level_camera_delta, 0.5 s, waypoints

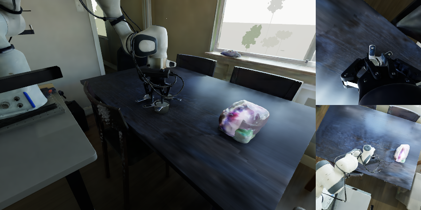R -5 389 711, -2 99 -14, -96 2 29, 50. Camera 482, 0 50 86, 100 1 0

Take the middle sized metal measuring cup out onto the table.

R506547490499500502501
